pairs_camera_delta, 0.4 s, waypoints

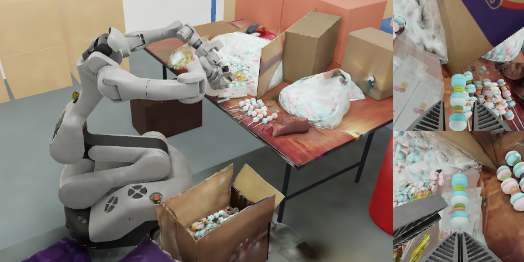R 154 -234 2061, 43 17 89, 21 94 -28, 2. L 185 -278 2076, 71 69 14, 22 -3 -97, 38. Camera 1674, 0 -83 -56

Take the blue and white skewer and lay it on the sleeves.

R: position x=-1 y=-1 z=+0 rotation rx=+0.1 ry=-0.1 rz=+0.0 grip=-1 | L: position x=+31 y=+32 z=+7 rotation rx=-0.1 ry=+0.2 rz=+0.9
